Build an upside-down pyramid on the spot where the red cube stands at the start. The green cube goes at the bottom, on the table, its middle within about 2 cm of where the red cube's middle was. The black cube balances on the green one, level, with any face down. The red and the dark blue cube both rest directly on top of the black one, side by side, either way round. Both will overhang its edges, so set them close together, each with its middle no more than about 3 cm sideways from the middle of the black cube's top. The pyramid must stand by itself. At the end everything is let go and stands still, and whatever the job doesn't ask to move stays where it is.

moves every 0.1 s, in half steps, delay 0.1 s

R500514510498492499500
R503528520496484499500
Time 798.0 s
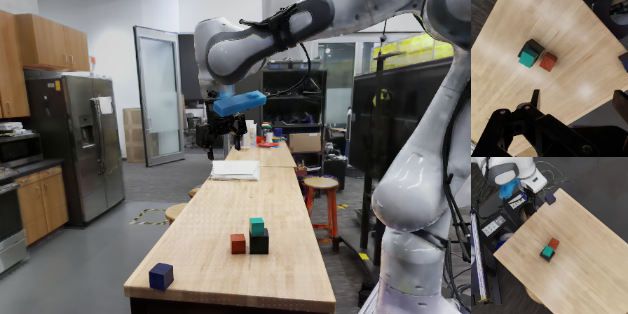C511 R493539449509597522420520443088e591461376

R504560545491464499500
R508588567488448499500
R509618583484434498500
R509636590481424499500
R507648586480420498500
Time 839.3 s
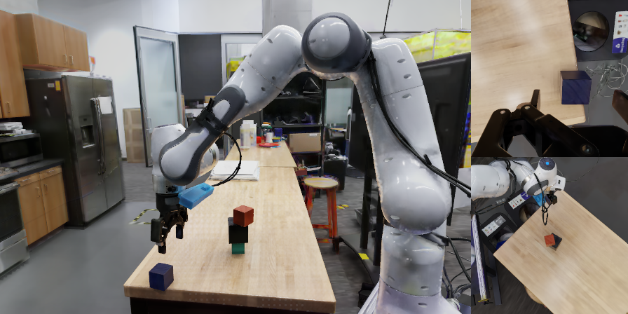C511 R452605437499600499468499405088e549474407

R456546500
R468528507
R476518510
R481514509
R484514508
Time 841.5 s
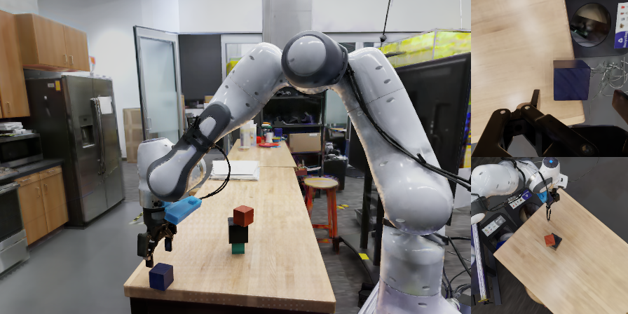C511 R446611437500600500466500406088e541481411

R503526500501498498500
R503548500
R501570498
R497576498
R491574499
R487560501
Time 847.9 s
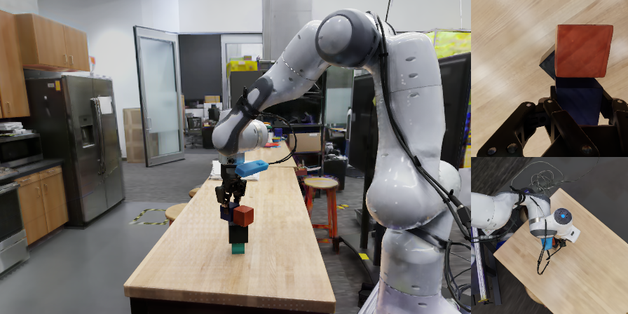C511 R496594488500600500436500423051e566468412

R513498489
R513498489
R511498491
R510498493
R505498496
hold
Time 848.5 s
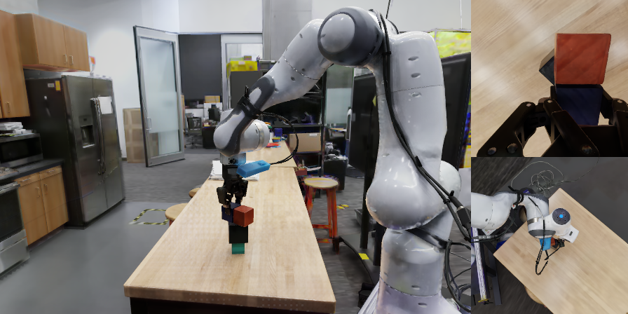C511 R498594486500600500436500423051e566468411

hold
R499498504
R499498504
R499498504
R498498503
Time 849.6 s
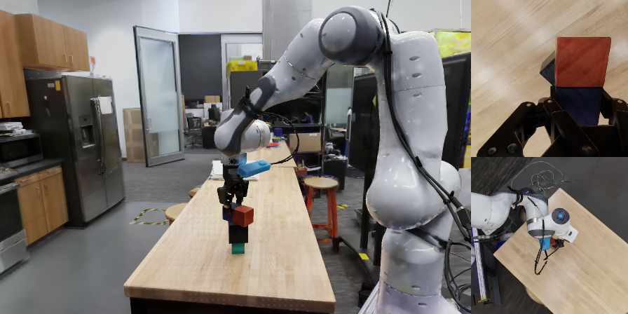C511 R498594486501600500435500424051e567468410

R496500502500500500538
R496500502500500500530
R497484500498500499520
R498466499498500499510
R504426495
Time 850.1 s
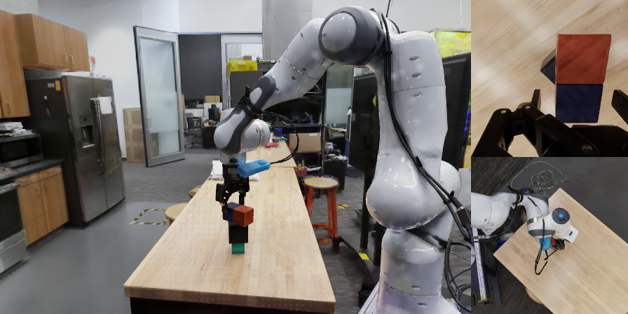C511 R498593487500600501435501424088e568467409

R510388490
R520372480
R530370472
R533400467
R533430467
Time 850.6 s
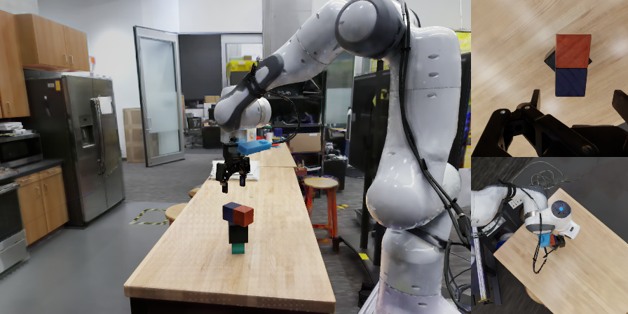C511 R500572486500600501435501424088e573464402

R524468473
R518494478
R513508482
R511512485
R508510486
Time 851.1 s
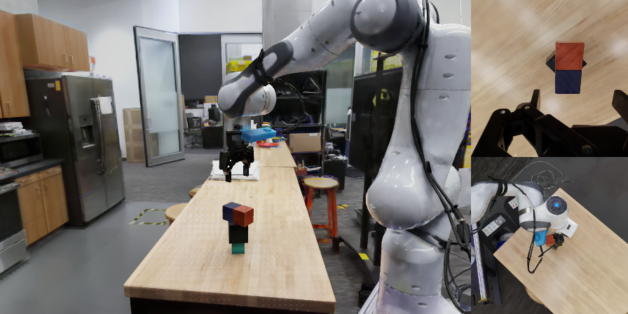C511 R502567484501600501435502424088e577462398

R505508489
R503504492
R501500496
R500498497
hold
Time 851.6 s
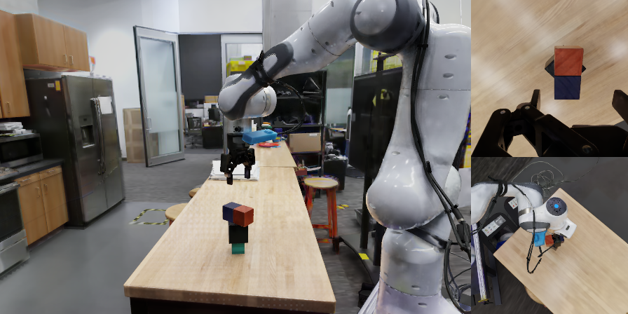C511 R503568482501600500435501424088e577462398

hold
hold
hold
hold
hold
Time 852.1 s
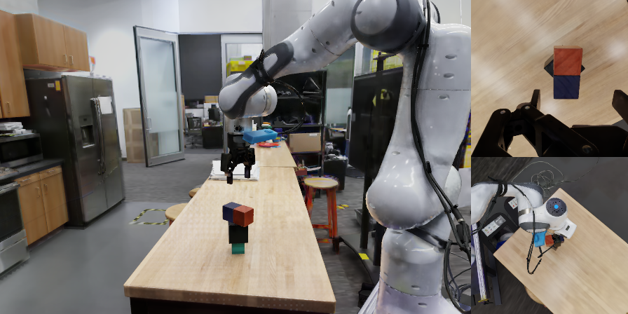C511 R503568482501600500435500424088e577462397

hold
hold
hold
hold
hold
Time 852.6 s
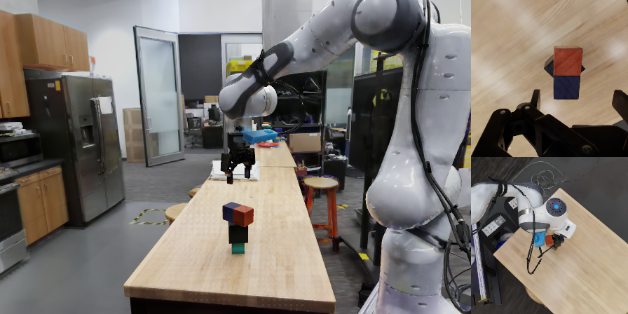C511 R503568482501600500435500424088e577462397

hold
hold
hold
hold
hold
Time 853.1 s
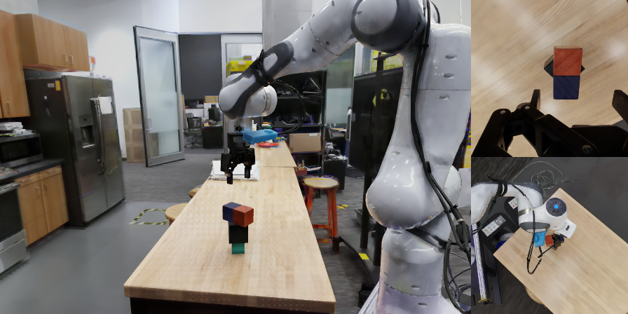C511 R503568482501600500435500424088e577462397

done
